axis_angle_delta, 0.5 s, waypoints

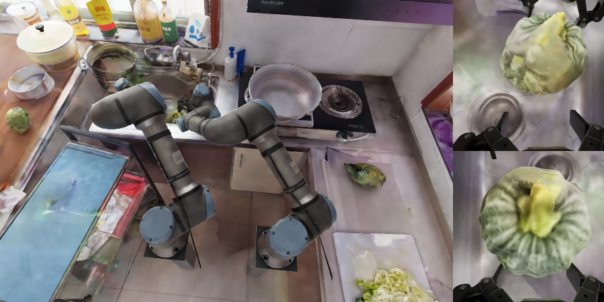R 701 267 -143, 2 32 -95, 100 -6 0, 88. L 695 438 -123, 2 -46 -89, -97 -23 11, 87. Camera -188 -9 1055, 51 2 -86, 8 -100 2

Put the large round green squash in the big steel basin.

right position: 0.1 0.8 0.0; rotation: 0.93 -0.11 -0.36 1.8
left position: 0.0 0.0 0.0
